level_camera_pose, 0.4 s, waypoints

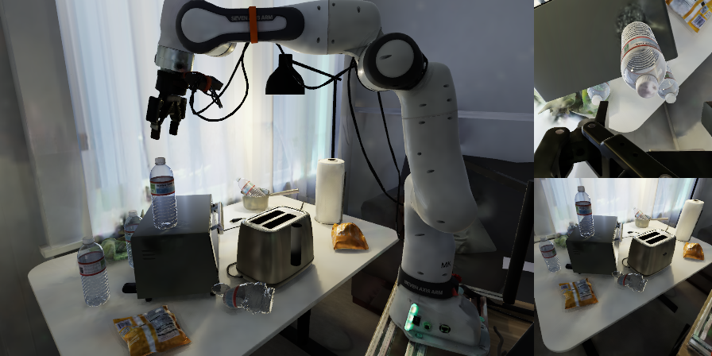R -271 106 817, -25 97 6, -23 0 -97, 83. Camera 567, 0 26 97, 100 0 0
R432526454475597506477500403083

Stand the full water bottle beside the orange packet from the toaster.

R433527454475597506478500403083
